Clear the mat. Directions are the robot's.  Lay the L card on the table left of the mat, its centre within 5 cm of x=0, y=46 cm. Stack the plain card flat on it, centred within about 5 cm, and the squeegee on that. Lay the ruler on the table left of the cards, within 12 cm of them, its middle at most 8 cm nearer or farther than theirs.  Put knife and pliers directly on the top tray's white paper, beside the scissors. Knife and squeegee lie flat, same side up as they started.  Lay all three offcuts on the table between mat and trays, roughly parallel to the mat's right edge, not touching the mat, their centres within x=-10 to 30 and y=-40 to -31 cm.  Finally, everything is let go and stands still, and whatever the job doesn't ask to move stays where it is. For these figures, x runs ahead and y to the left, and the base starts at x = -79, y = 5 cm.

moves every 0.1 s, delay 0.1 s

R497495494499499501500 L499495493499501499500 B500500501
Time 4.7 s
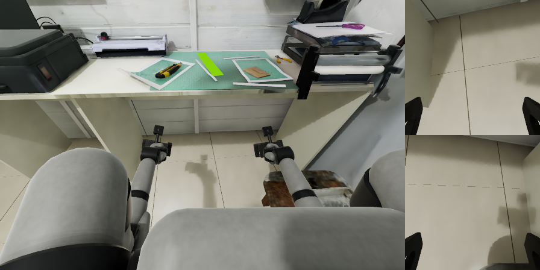C546 R584660383511568573598479504089e575605266 L443658383486565574598521500090e454605265

R492488489499497502500 L499488488499503498500
R486479475498494505500 L498480472497506495500
R482474464497492507500 L494475459495507493500
R480468454496491507500 L491470449494509493500
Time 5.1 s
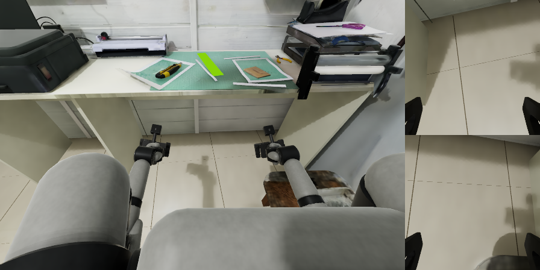C546 R580653376504569572598484509089e578606260 L443651377493567574598516494090e450605258

R478466449495491508500 L494468443492511492500
R477467452495491508500 L496470446493510493500
R480471457495491507500 L498473452494509494500
R484480469497493505500 L502483464495507495500
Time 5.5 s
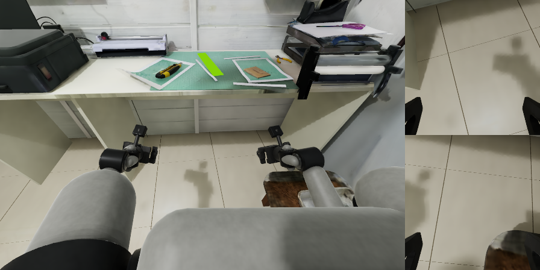C546 R573638358489574567598495521089e584607245 L439637357509572568598505481090e439603242

R488487479498495503500 L502489475496505497500
R492495489499497502500 L504496487497503497500
R496497497 L502499495
R497499500 L502500498
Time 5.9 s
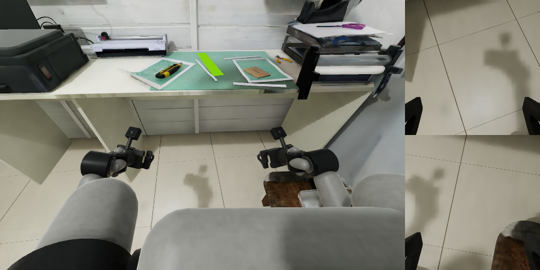C546 R570634350483575564596499526089e586606240 L439633349515575565597501476090e436601236

R497498501 L502500499
R497498501 L501499499
R498498501 L501499499
R498498501
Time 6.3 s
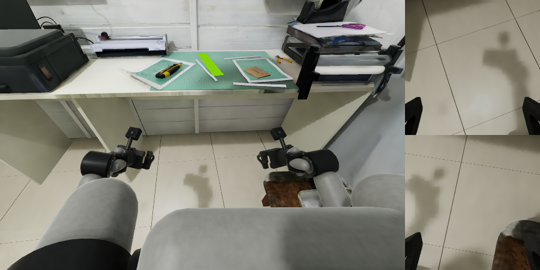C546 R570634350483575564596499527089e586606240 L439633348516575564597500476090e436601236

R499498501
hold
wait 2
R500493501e499494501 L500493499e500493499
R500486501e499487501 L501486500e500486499
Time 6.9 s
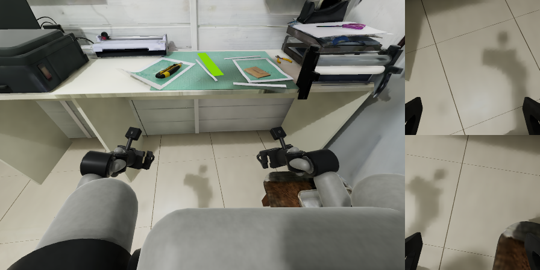C546 R569634350482575564596500527089e586605240 L439633348516575564597500476090e436600236

R500480500e499481501 L501480500e500480499
R501479500e499479501 L500478500e500478499
R501478501e499478501 L500478500e500478499
R501479500e499478501 L500477500e500478499
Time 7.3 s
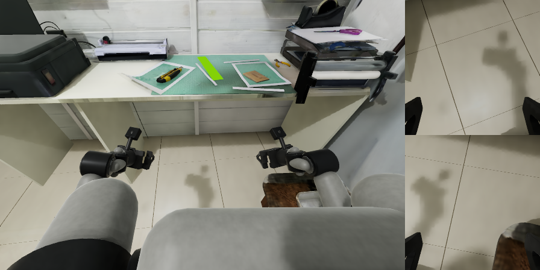C546 R574631347482575564596500527089e590603237 L445630346517575564597499475090e441598234

R501479500e499479501 L500478500e500478499
R501479500e499479501 L500478501e500478499
R501479500e499479501 L500478500e500478499
R501479500e499478501 L500478500e500478499
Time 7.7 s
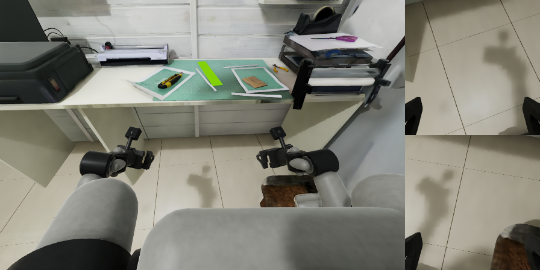C546 R567630351482575564596500528089e584602241 L437629349517575564597499476090e434597236

R501479500e500478501 L500478500e500478499
R500479500e500478501 L500478501e500478499
R501479500e499479501 L500478501e500478499
R500479500e499479501 L500478500e500478499
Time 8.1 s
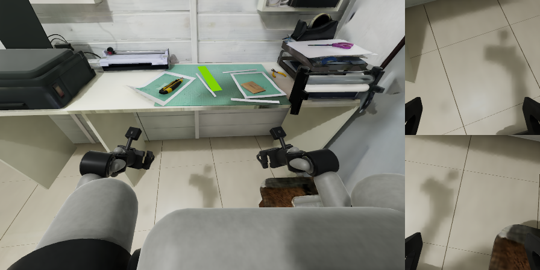C545 R573631355482575564596500528089e591603245 L444630352516575564597499476090e441598239

R500479500e500478501 L499478500e501478499
R500479500e500478501 L500478501e501478499
R501479500e499478501 L499478501e501479499
R501479500e499479501 L499478501e501479499
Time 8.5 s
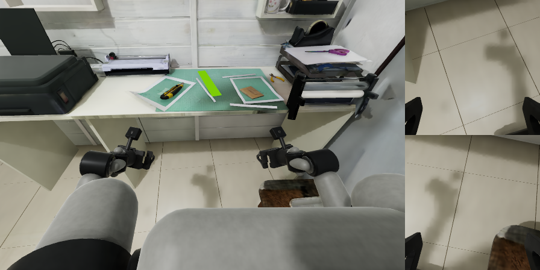C546 R565631350482575564596500528089e582604240 L436631348517575564597499476090e433598235

R500479500e499479501 L499478500e501479499
R500479500e500479501 L499478500e501479499
R500479500e500478501 L500478500e501479499
R501479500e500478501 L500478501e501478499
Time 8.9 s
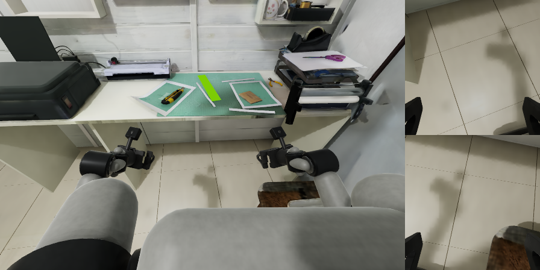C546 R569632351480575564595500531089e589604241 L439631345515575564598499478090e439599232

R500479500e499478501 L500478501e501478499
R500479500e499479501 L499478501e500478499
R501479500e499479501 L499478500e500479499
R501479500e500479501 L499478500e501479499
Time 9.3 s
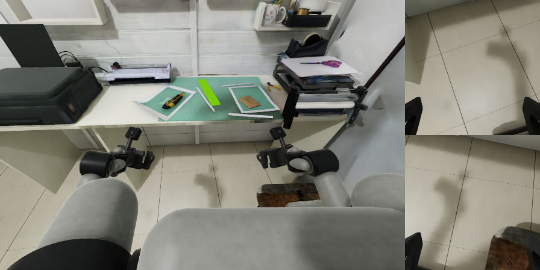C546 R567631350482575564596500528089e584603240 L438630348517575564597499475090e434598236

R500479500e500478501 L499478501e501478499
R500478500e500478501 L499478501e501478499
R501478500e499478501 L499478500e500478499
R501479500e499479501 L499479500e500478499
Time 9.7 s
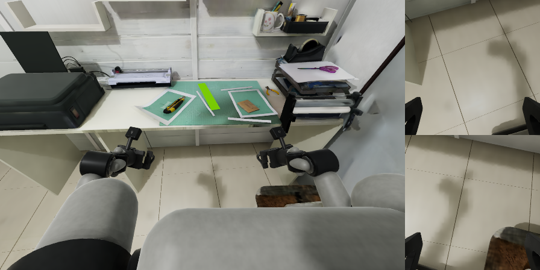C546 R573629350481575564596500528089e590601240 L444628347517575564597499476090e440596235

R500479500e500479501 L499479501e501479499
R500479500e500478501 L499479501e501479499
R501479500e500478501 L499479500e500478499
R500478500e499478501 L499478500e500478499
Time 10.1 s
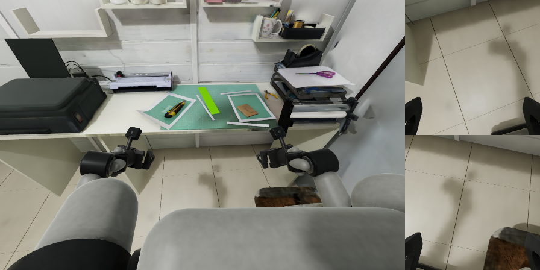C545 R569631350482575564596500528089e586604240 L440630348517575564597499475090e436598236

R500479500e499479501 L499478501e501479499
R501479500e499478501 L499478501e501479499
R501479500e500478501 L500479500e500478499
R500479500e500478501 L499479500e500478499
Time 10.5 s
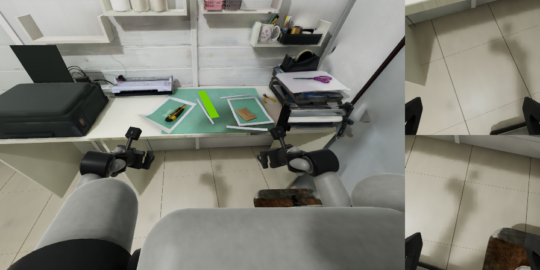C545 R568632351482575564596500528089e585604241 L439631349517575564597499475090e435599236

R500479500e499479501 L499479500e501479499
R500479500e499479501 L499479500e501479499
R501479500e499478501 L500479500e500478499
R500479500e500478501 L500478500e500478499
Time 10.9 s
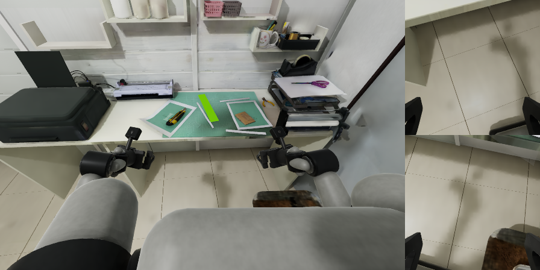C546 R571634354482575564596500527089e587606244 L442633353517575564597499475090e438601241

R500479500e500478501 L500478501e501478499
R501479500e499478501 L500479501e501479499
R501479500e499479501 L499478500e501479499
R500479500e499479501 L498479500e500479499
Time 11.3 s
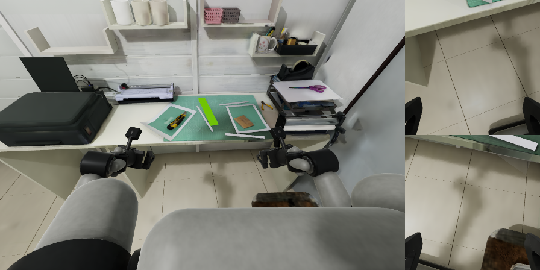C545 R570631354482575564596500527089e587603244 L441630353517575564597499475090e437598241

R500479500e500478501 L500479500e500478499
R500479500e500478501 L500478500e500478499
R501479500e499478501 L499478501e501478499
R501481500e499481501 L500481501e501481499
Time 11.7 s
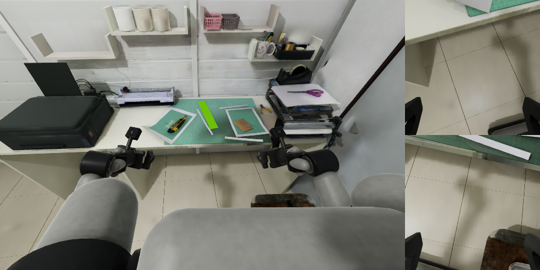C545 R569630354482575564596500528089e587602244 L440629351517575564597499476090e437597239

R500488500e500488501 L499488500e501488499
R501495500e499493501 L499494500e501493499
R502499499e499495500 L499498500e501495499
R502500499e499495500 Le502496499
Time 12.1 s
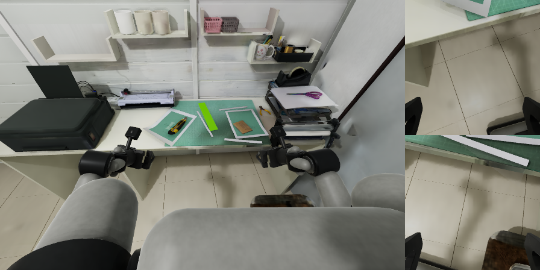C546 R568628354481574564596501528089e586601244 L440627351517575564597499475090e436596239

R502500499e499495500 L499499501e502496499
R502500499 L499499501
L498499500
L498499500
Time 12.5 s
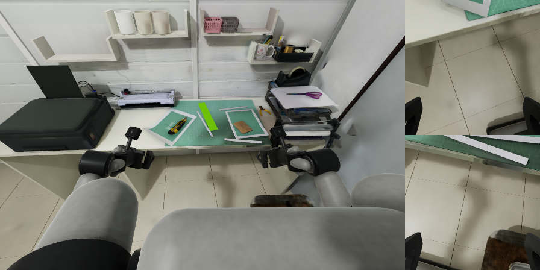C546 R569628353481574564596500528089e586601244 L440627351517575564597499475090e436596239

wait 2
B505501501
B510501501
B515502501
B518502500
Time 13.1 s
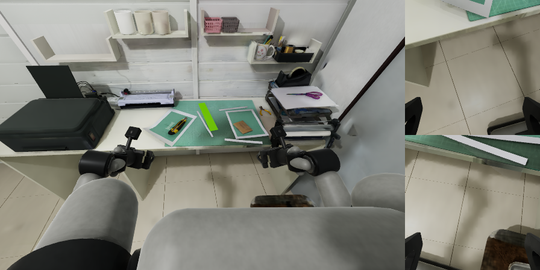C546 R569628354482575564596500528089e586601244 L440627351517575564597499476090e436596239

B519503500
B519503501
B519503501
B519503501
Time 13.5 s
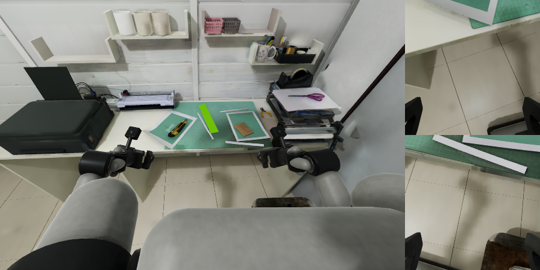C546 R571628353482575564596500527089e589601244 L442628351517575564597499476090e438596239

B519503501
B519503500
B518503500
B518503501
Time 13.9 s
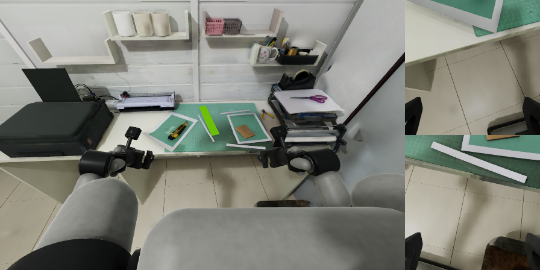C546 R571633351482575564596500527089e588606241 L442633349517575564597499475090e438601237

B518503501
B519503501
B519503501
B519503500
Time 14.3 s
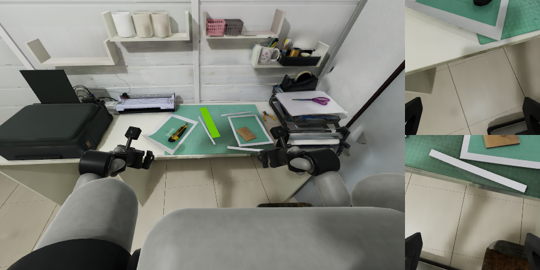C545 R569631351482575564596500527089e586604242 L440631350517575564597499475090e435599238

B519503500
B519503501
B519503501
B519503501
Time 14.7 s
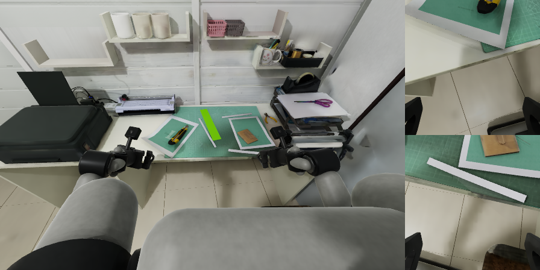C546 R565635349482575564596500527089e583608239 L436634346517575564597499475090e432603234

B519503500
B518503500
B518503501
B518503501
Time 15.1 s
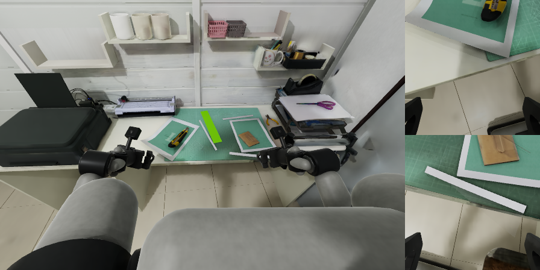C545 R569630349482575564596500527089e586603239 L440629347517575564597499475090e436597235

B519503501
B519503501
B519503500
B519503500
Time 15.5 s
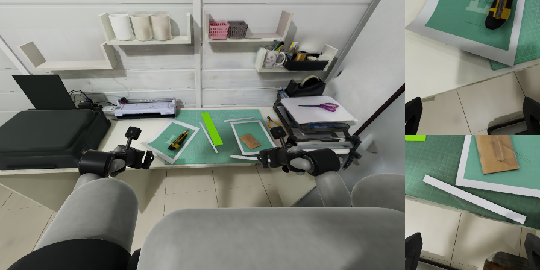C546 R570632348482575564596500527089e587605238 L441631345517575564597499476090e437600233

B519503501
B519503501
B519503501
B519503501
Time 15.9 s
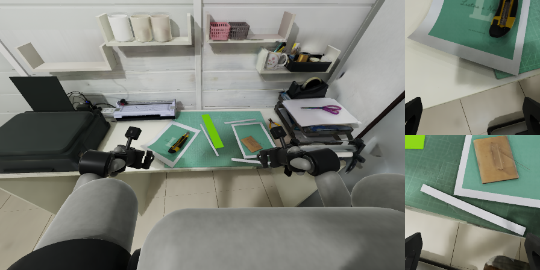C545 R572630353482575564596500527089e589603243 L443630351517575564597499475090e438598239

B518503500
B518503500
B518503501
B519503501
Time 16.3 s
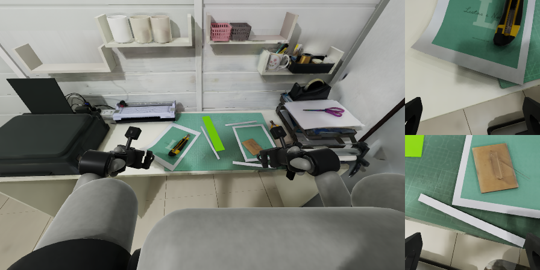C546 R569632348482575564596500527089e586605238 L440632346517575564597499475090e435600234

B519503501
B519503501
B519503500
B519503500
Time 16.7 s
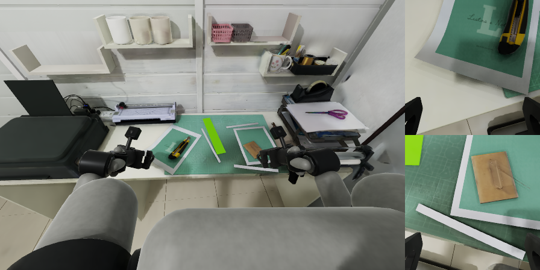C546 R568631352481575564596500528089e586605243 L439631349516575564597499476090e436599237

B519503501
B519503501
B519503501
B518503501
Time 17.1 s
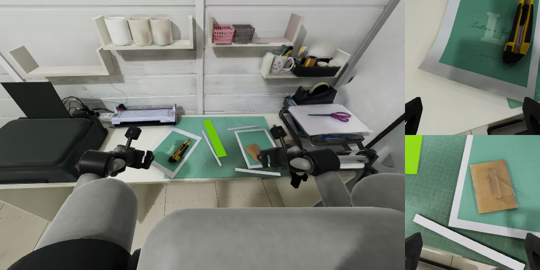C545 R568630352482575564596500527089e586603243 L439630350517575564597499476090e435598238

B518503500
B518503500
B519503500
B519503501
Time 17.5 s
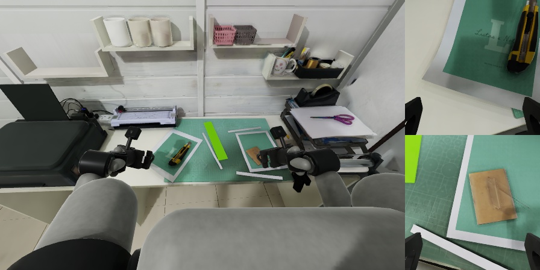C546 R572635349482575564596500527089e589608239 L443634347517575564597499476090e439602235

B519503501
B519503501
B519503501
B519503501
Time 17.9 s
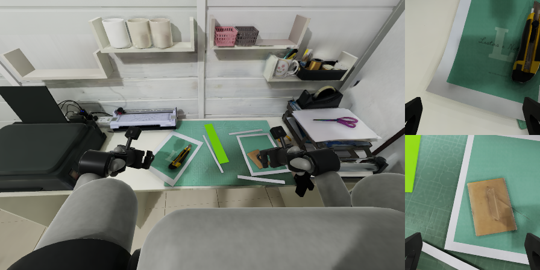C545 R570629349483575564597500526089e585602239 L440629348518575563597499474090e435597236

B519503500
B519503500
B518503501
B518503501
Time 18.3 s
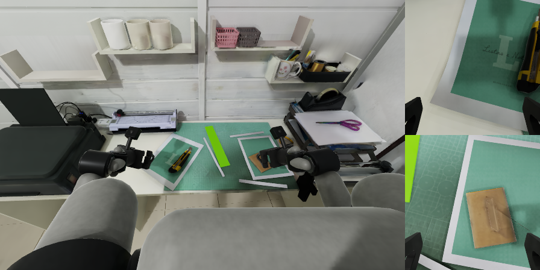C546 R571637348482575564596500527089e588610238 L441636346517575564597499476090e437604234

B518503501
B519503501
B519503500
B519503500
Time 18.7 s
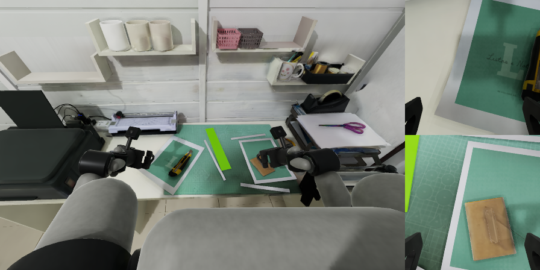C545 R571631351482575564596500528089e588604241 L441630348517575564597499476090e438599236

B519503501
B519503501
B519503501
B519503500
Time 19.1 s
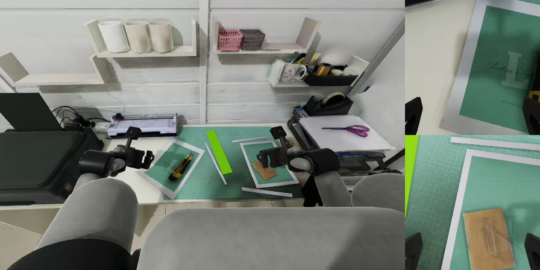C545 R567630351482575564596500527089e584603242 L438630350517575564597499475090e434598238

B519503500
B518503501
B518503501
B518503501
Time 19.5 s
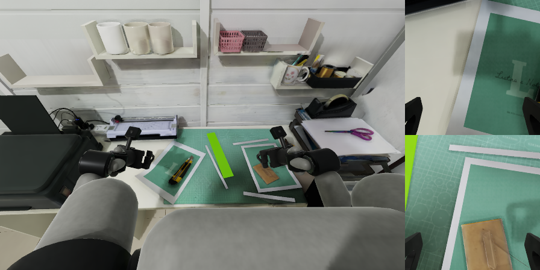C546 R569633350481575564596500528089e587606240 L440633346516575564597499476090e437601234

B519503501
B519503500
B519503500
B519503501
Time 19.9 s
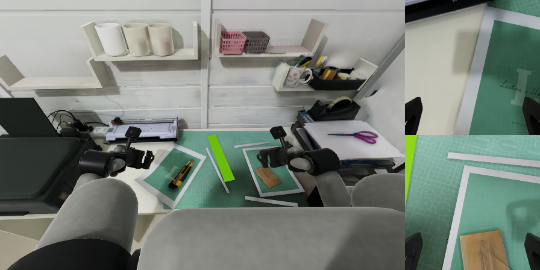C545 R568633349482575564596500527089e584606239 L439633347517575564597499475090e434601235

B519503501
B519503501
B519503500
B519503500
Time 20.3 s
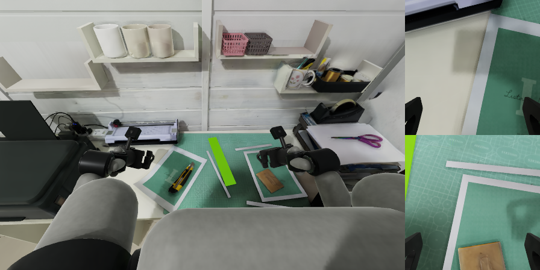C546 R572636349482575564596500527089e589609239 L443635347517575564597499475090e439604235

B518503501
B518503501
B518503501
B519503501
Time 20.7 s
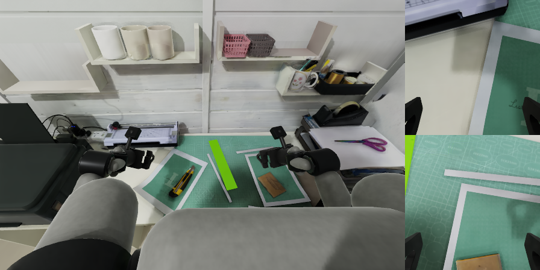C546 R568632352482575564596500528089e586605243 L439632350517575564597499476090e436600238

B519503500
B519503500
B519503501
B519503501
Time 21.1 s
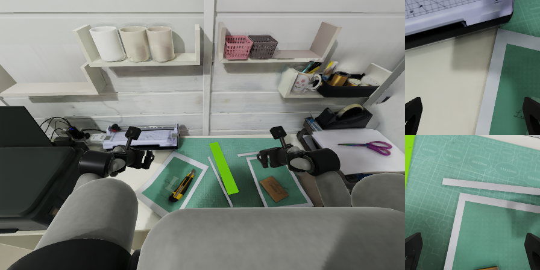C545 R567628349482575564596500527089e584601240 L438627348517575564597499475090e434596236

B519503501
B519503500
B519503500
B518503501
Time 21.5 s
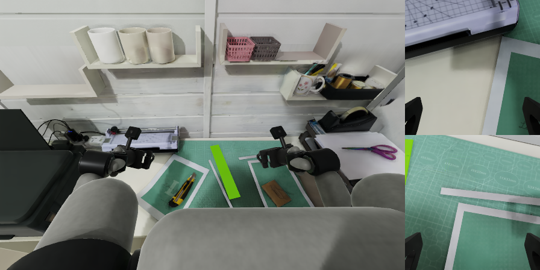C545 R572629350482575564596500527089e589602240 L443628348517575564597499475090e439596236

B518503501
B518503501
B519503501
B519503501
